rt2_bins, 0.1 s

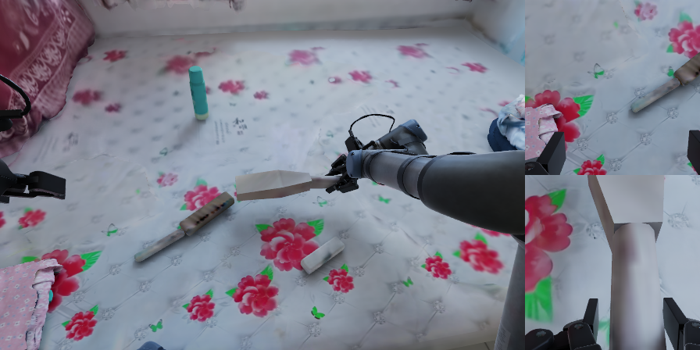R 629 -286 80, 3 70 -71, 100 -4 -1, 50. L 368 368 413, 47 1 -88, 1 -100 0, 87. Camera -6 9 841, 67 -8 -74, -10 -99 2

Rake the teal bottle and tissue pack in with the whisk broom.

0 129 130 129 129 128 125 229 128 128 128 128 128 128 1
